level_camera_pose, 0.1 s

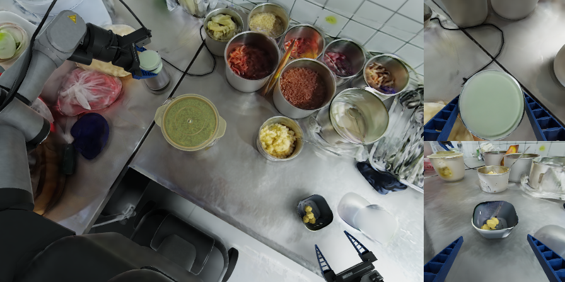R 376 771 -145, -36 36 86, 92 0 39, 100. L -216 719 445, 58 79 19, 31 0 -95, 85. Camera 839, 0 97 23, 100 0 0
R594693214464536586592500539100 L446680361558579519531500405085

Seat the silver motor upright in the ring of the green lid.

R594693214463536586592500539101 L446680361558579519531500405045
